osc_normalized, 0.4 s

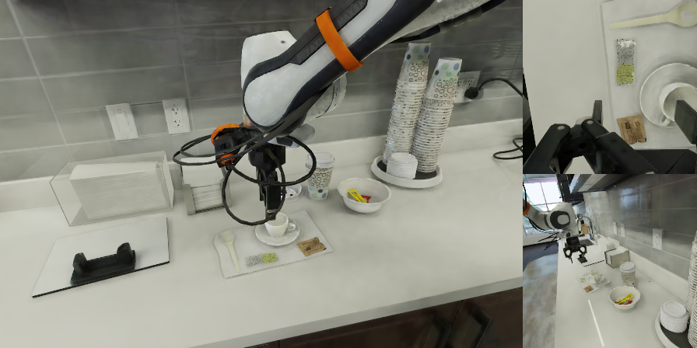R 618 181 161, 2 2 -100, 87 -50 0, 71. Camera 219 508 527, 69 -54 -48, -64 -77 -5

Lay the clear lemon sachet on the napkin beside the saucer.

[0.002, 0.002, -0.001, 0.009, 0.000, -0.001, -0.59]
